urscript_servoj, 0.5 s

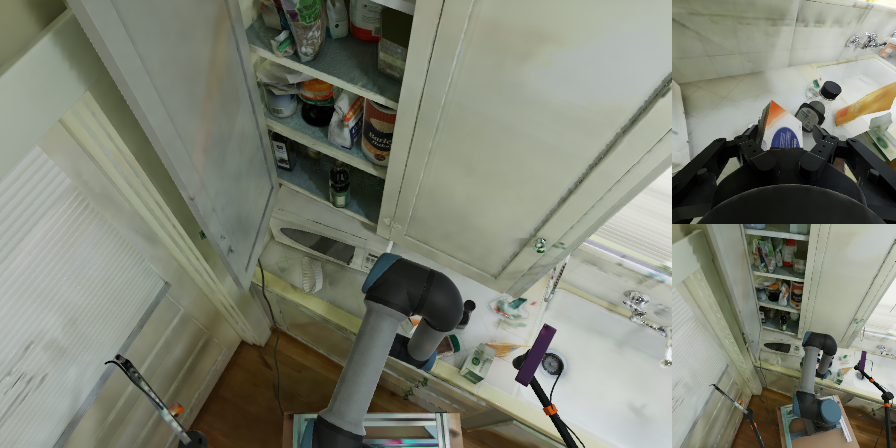R joints -203 -12 109 -227 -117 17, 543 -210 175, 34 -65 -68, -80 -58 15, 85. Camera 50 111 1729, 45 0 -89, 0 -100 0
servoj([-3.5465, -0.2067, 1.9077, -3.9677, -2.0494, 0.2890])
rq_move(1)

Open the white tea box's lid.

servoj([-3.6004, -0.3155, 2.0491, -3.9680, -2.0986, 0.3568])
rq_move(0)
